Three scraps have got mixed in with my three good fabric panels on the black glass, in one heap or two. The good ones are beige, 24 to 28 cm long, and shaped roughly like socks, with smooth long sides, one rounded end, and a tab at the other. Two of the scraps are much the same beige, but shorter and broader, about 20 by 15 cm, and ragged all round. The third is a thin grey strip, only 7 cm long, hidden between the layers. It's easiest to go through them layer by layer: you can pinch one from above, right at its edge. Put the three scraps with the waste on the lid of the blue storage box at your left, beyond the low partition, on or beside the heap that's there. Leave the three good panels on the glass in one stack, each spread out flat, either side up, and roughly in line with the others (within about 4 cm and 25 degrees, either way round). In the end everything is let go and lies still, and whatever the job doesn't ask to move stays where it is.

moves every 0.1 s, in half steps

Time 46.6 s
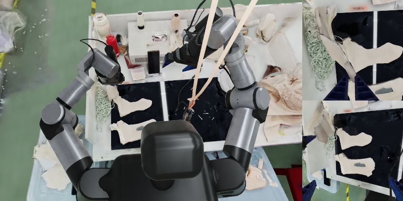C567 R522701372451586512587548512104e586675325 L453750375500598521600498507011e420684307

L572576507
L570574507500500498490
L570574507
L570574507501500494490
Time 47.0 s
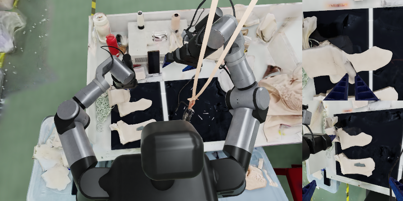C567 R522701372451586512587548512104e586675325 L468764376502598522600496506011e429692311

L572574507501500492490
L568574507499500492490
L570574507499500492490
L561566506500500488490
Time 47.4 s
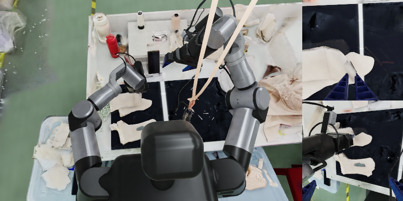C567 R522701372451586512587548512104e586675325 L483778378509597522599489506011e438700313

L557560504502500484490
L555552507503498475491
L559548506504500467490
L551542505503500463490
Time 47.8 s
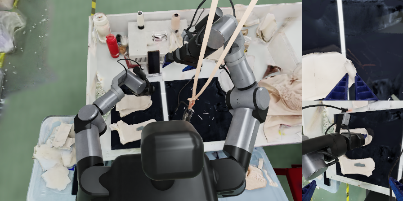C567 R522701372451586512587548512104e586675325 L496788379528593525595470504011e441708311

L547540504501498464491
L533530504501498474491
L522522501502498482491
L510510503501498490491
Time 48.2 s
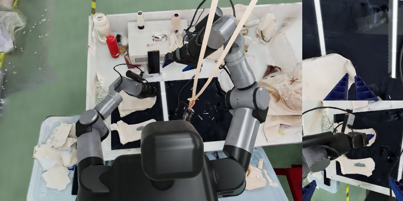C567 R522701372451586512587548512104e586675325 L502793380544586526589454504011e441714309

L502506500
hold
hold
hold
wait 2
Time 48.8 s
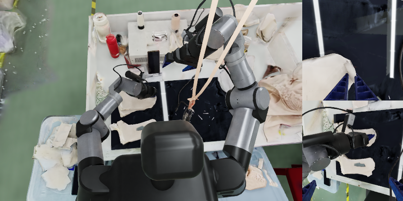C567 R522701372451586512587548512104e586675325 L502793380544586526588453505011e442714309

L500500500500500500529
L500500500500500500529
L500500500500500500522
hold
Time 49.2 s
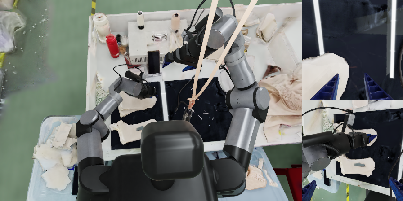C567 R522701372451586512587548512104e586675325 L502793380544586526588453505038e441714309

hold
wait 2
L499478494498496500500
L496456488498494500500
L488438467492478503500
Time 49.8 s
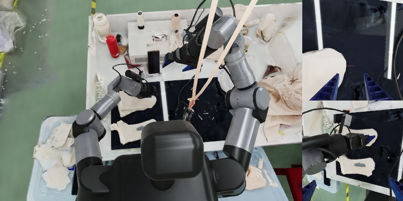C567 R522701372451586512587548512104e586675325 L501787378542587526587453513038e437712308

L483432448486460504500
L486454437485452506500
L488482437481448507500
L486502437478446505500
